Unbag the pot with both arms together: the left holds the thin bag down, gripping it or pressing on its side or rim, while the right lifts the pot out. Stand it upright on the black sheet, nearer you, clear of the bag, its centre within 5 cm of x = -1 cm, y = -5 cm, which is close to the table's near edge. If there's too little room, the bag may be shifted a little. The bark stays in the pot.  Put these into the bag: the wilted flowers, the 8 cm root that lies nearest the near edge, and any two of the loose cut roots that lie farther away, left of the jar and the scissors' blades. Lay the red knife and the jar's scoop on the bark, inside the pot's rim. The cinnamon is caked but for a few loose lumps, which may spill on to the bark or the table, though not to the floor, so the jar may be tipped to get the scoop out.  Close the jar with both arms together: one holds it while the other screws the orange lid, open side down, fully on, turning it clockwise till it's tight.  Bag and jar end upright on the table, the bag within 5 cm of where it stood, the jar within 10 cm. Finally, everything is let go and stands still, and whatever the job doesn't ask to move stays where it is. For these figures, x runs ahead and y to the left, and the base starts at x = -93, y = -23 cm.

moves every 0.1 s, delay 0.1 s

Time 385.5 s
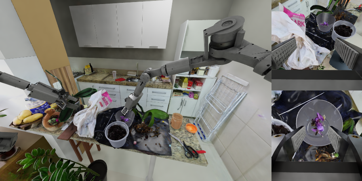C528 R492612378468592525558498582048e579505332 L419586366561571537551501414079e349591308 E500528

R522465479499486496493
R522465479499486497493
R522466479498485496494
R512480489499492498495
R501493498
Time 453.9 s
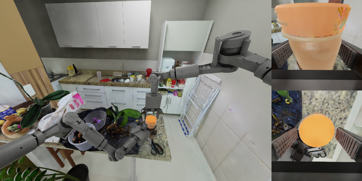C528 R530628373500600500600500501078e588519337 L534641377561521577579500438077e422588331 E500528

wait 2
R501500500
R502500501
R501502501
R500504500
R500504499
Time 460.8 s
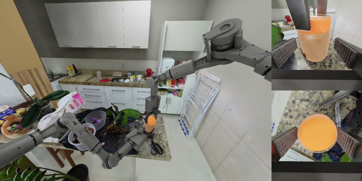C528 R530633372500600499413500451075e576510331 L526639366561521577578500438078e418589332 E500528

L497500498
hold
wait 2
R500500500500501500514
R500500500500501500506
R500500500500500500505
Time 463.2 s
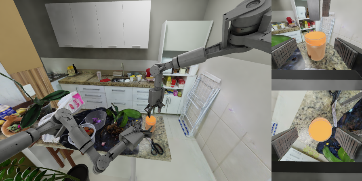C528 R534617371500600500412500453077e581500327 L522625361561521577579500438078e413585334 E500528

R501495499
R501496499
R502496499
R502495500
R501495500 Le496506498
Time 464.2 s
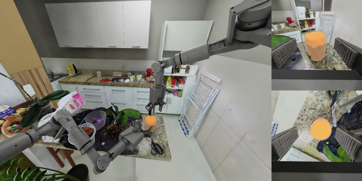C528 R535613371500600500412500453077e583498326 L522625361561521577578500438078e412587334 E500528

hold
hold
hold
hold
hold
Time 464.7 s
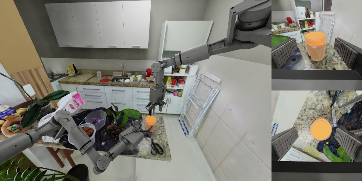C528 R535613371500600500412500453077e583498326 L522625361561521577578500438078e411587334 E500528

hold
hold
hold
hold
hold
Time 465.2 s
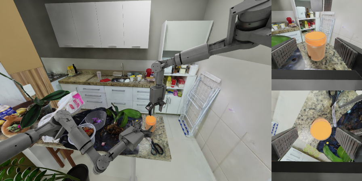C528 R535613371500600500412500453077e583498326 L522625361561521577578500438078e411587334 E500528

done
